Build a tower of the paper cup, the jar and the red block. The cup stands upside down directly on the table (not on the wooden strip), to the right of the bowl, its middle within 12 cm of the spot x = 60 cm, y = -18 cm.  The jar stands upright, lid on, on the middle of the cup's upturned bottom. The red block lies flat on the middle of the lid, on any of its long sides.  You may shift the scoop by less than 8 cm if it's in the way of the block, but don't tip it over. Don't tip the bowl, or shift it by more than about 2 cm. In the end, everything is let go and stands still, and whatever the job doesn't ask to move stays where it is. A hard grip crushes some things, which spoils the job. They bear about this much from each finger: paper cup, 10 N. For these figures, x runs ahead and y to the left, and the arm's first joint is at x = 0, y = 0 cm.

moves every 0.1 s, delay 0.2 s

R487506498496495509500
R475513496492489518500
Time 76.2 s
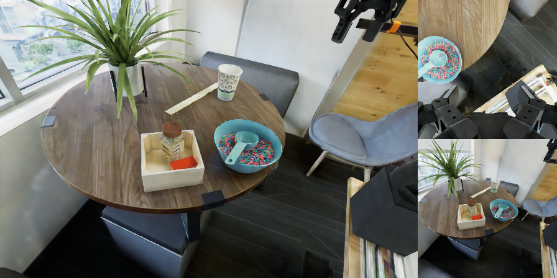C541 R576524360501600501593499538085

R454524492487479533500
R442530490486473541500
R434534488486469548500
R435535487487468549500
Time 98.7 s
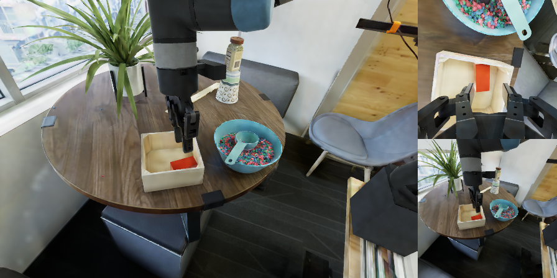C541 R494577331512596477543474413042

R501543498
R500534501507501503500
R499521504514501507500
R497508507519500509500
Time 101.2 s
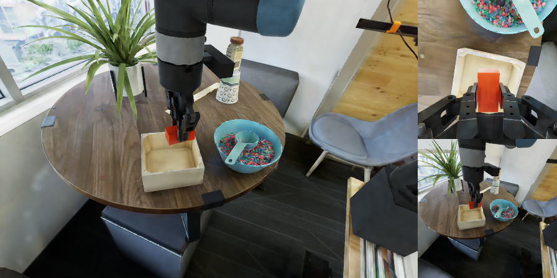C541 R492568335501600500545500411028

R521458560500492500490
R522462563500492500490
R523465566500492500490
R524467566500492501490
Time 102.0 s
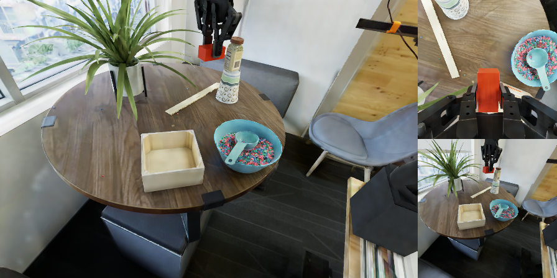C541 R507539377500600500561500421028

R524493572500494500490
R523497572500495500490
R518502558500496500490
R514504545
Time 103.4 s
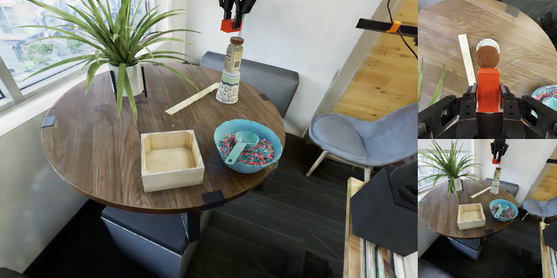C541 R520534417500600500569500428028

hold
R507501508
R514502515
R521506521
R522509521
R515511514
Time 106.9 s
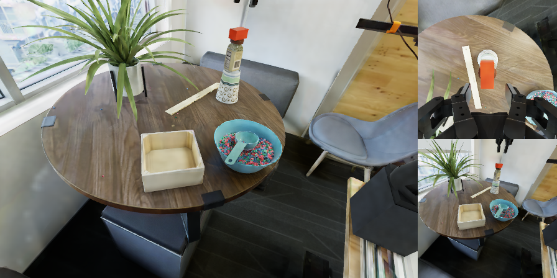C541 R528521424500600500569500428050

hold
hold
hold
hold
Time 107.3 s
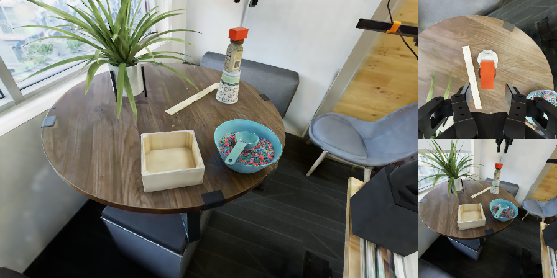C541 R528521424500600500569500428050

done
